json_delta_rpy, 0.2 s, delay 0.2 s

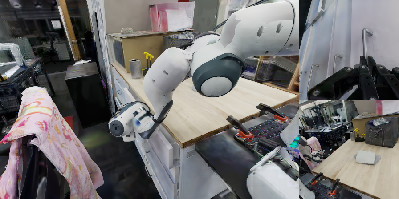R 639 365 58, 72 -46 -53, 1 -75 66, 9. Camera -109 564 629, 81 -33 -48, -41 -91 -7

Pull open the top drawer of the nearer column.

{"arm": {"position": {"x": 0.1, "y": 6.8, "z": 0.1}, "rotation": {"roll": 0.4, "pitch": -0.9, "yaw": 0.6}, "grip": 0.00}}
